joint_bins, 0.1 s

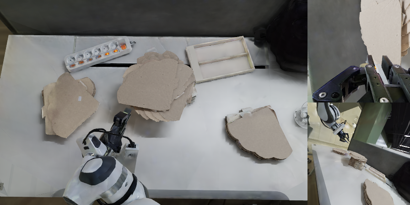R joints 44 3 1 -139 -91 125 46, 503 257 286, 83 -34 -44, -41 16 -90, 21. Camera 255 167 1193, 30 0 -95, 0 -100 0

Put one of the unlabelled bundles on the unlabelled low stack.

131 149 129 138 120 116 144 61
